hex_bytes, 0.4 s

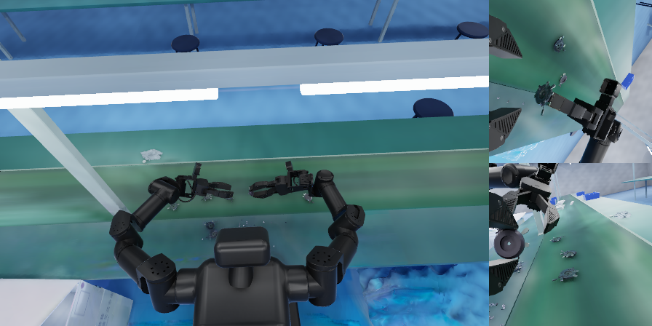R 11 1176 639, -94 35 -3, 35 92 -20, 41. L -100 1172 643, 94 35 3, 23 -53 -82, 65. Camera 1324, -2 82 57, 100 3 0

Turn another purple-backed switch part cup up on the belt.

7A0757991B257228E1BD984B8908AF680AEFA8E628
